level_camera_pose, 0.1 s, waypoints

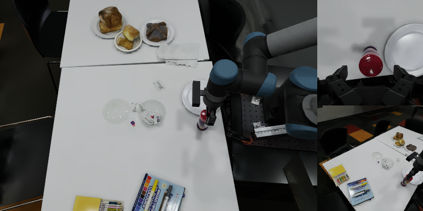R 197 920 440, 0 100 0, 7 0 100, 85. Camera 1060, 0 89 46, 100 0 0
R549730360500600500507500600085

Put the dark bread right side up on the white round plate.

R549729360500600500507500600085
